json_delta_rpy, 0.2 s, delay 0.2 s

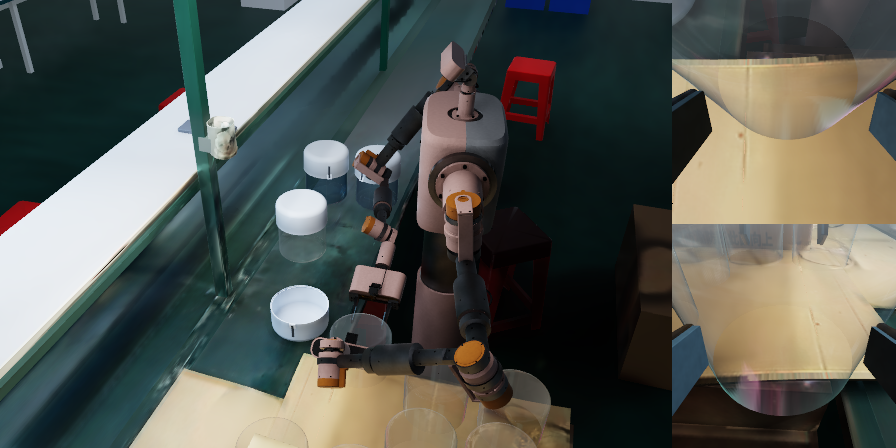R 212 278 126, 13 94 -32, 99 -13 1, 78. L 235 446 144, -8 -62 -78, -99 14 -1, 78. Camera 108 1615 1360, 12 -82 -56, -99 -14 0

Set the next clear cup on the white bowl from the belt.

{"right": {"position": {"x": 0.0, "y": 0.8, "z": 11.6}}, "left": {"position": {"x": -0.1, "y": 0.1, "z": 11.0}}}
